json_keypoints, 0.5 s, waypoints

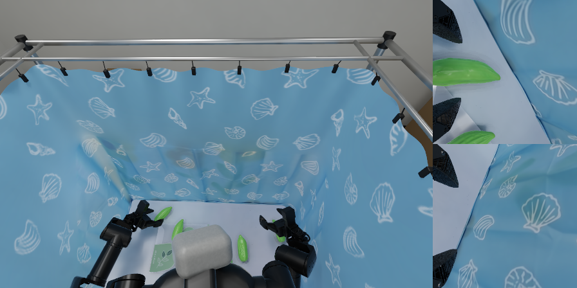R 373 -319 237, 77 26 -58, 30 -95 -3, 92. L 473 302 57, 48 -43 -77, -67 -74 0, 84. Camera -47 -55 1313, 64 -2 -77, -6 -100 -3
{"right": {"points": [279.7, -350.5, 305.8, 356.0, -265.7, 238.4, 389.3, -373.0, 234.8]}, "left": {"points": [415.3, 353.8, 148.7, 438.0, 263.5, 56.9, 507.4, 340.7, 56.8]}}

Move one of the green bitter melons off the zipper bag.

{"left": {"points": [428.9, 341.3, 110.7, 467.3, 268.6, 19.0, 504.5, 309.9, 18.6]}}
